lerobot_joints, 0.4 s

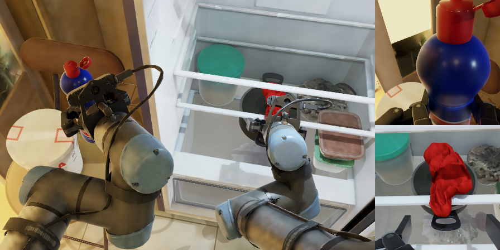R joints -56 -90 -143 3 66 25, 520 -165 504, 70 0 -71, -1 -100 0, 88. L joints -93 -51 -139 -26 134 -28, 335 263 749, 62 66 -43, 73 -69 0, 48. Camera -91 -39 1372, 54 10 -84, 19 -98 0
{"right_j1.pos": -55.8, "right_j2.pos": -90.4, "right_j3.pos": -143.3, "right_j4.pos": 3.1, "right_j5.pos": 66.5, "right_j6.pos": 25.2, "right_grip.pos": 100, "left_j1.pos": -93.0, "left_j2.pos": -51.2, "left_j3.pos": -139.4, "left_j4.pos": -25.5, "left_j5.pos": 134.1, "left_j6.pos": -27.5, "left_grip.pos": 54}

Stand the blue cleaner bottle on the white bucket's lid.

{"right_j1.pos": -55.8, "right_j2.pos": -90.4, "right_j3.pos": -143.3, "right_j4.pos": 3.1, "right_j5.pos": 66.5, "right_j6.pos": 25.2, "right_grip.pos": 100, "left_j1.pos": -66.2, "left_j2.pos": -54.2, "left_j3.pos": -141.2, "left_j4.pos": -14.3, "left_j5.pos": 121.8, "left_j6.pos": -17.6, "left_grip.pos": 9}
